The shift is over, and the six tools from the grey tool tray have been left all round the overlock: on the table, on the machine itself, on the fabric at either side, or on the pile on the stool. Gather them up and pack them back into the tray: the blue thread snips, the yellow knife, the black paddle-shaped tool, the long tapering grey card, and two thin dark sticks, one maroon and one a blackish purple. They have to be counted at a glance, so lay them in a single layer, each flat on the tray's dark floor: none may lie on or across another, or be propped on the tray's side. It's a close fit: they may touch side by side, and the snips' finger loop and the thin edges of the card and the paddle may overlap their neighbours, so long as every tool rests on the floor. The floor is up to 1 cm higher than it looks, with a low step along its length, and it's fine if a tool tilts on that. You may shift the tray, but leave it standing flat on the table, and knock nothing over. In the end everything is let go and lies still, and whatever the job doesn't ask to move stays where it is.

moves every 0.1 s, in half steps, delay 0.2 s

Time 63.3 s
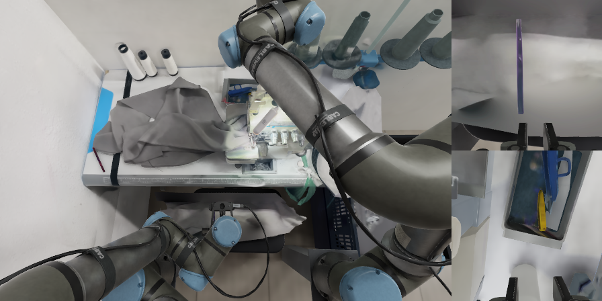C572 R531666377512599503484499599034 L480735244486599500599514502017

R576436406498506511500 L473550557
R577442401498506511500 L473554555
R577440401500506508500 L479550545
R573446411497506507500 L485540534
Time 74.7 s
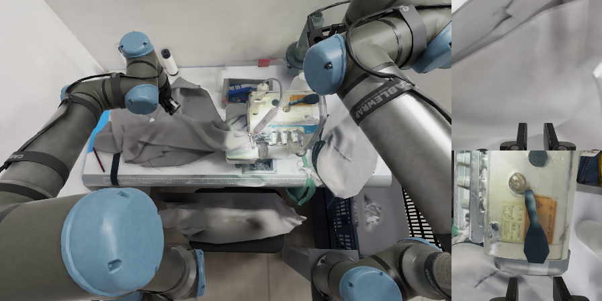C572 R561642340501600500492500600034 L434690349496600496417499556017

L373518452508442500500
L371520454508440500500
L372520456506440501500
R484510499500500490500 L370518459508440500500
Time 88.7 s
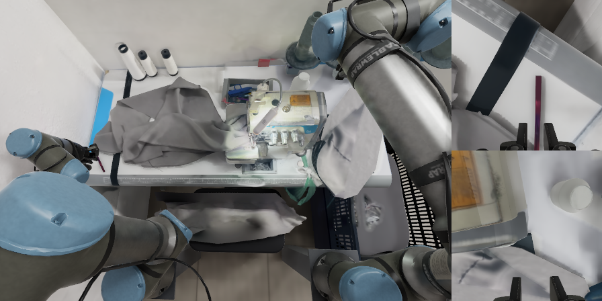C572 R578649354504600500517500599028 L361706308492599513415500448017

R578436428 L498542509
R565450449 L499532513
R554460464 L498528509
R528478486 L501516504
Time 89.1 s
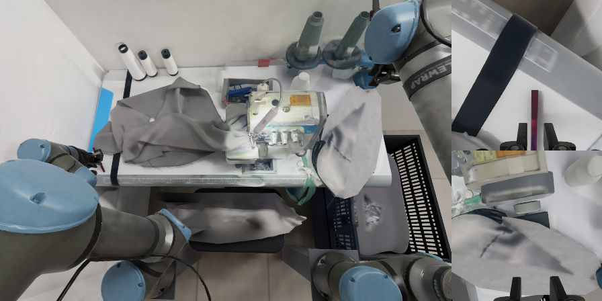C572 R592637341500600500517500599028 L360714307492599515415500448017

R513488493 L500508502
hold
hold
hold
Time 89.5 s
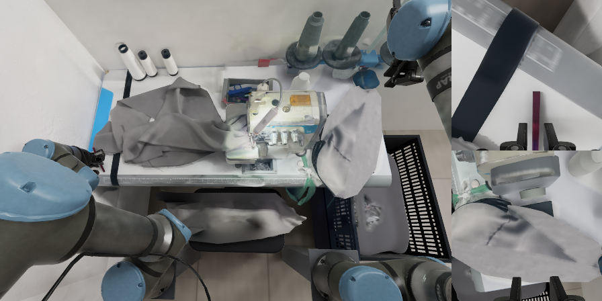C572 R597633337500600500517500599028 L360717308492599515415500448017

L502504500
L500504502
L500506502
L500506502
L500506500
L500506500
L500506500
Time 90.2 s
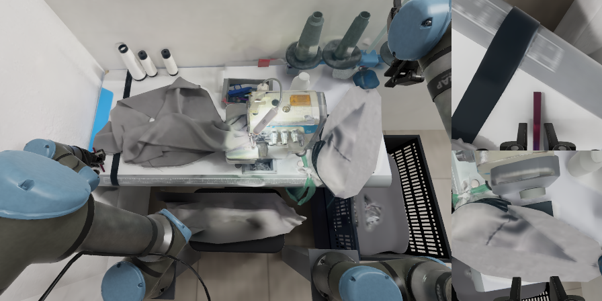C572 R597633337500600500517500599028 L360718308492599515415500448017

L500506500
L500504500
hold
L502502500500500500483
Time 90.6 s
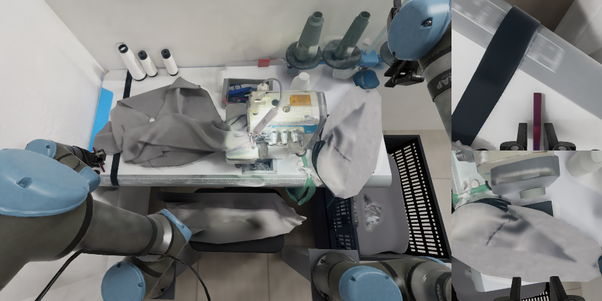C572 R597633337500600500517500599028 L360718309492599515415500448017

L502502500500500500483
L502502500500500500484
L500500500500500500495
L500500500500500500495
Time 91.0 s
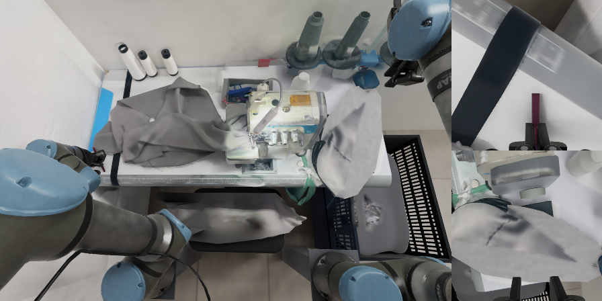C572 R597633337500600500517500599028 L360718309491599515415500448005

L500500500500500500495
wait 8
L502486498
L503470495
L519456502
L533454509
L565448527
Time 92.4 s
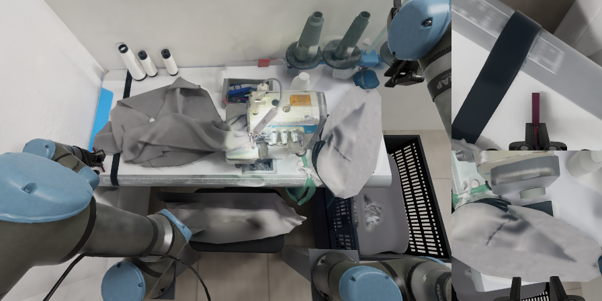C572 R597633337500600500517500599028 L361715308492599515415501448005

L584444537
L607442549
L612444554
L617448557498514502495
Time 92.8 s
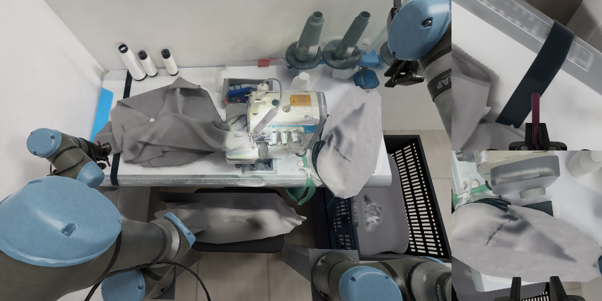C572 R597633337500600500517500599028 L375706314492599514415501448005

L617450559495528503495
L619456560491552504495
L622458562489566504495
L622464564488576503495
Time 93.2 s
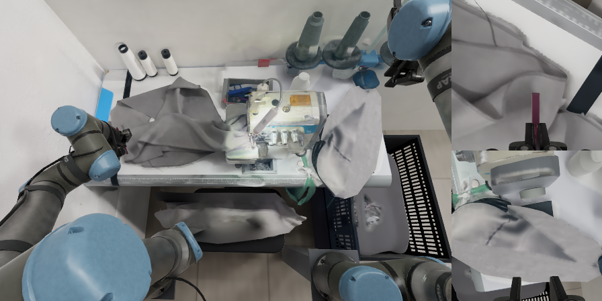C572 R597633337500600500517500599028 L394698322492599513409499458005

L622468564488576503495
L620474564490576500495
L623476566490576500495
L623482566491576498495
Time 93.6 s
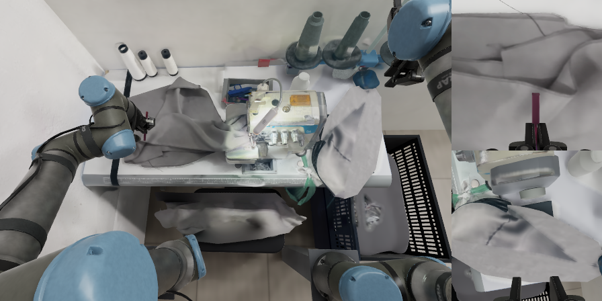C572 R597633337500600500517500599028 L416692334496600508400495503005

L625486567491576498495
L625494565493576495495
L627496567493576495495
L627504565495576495495
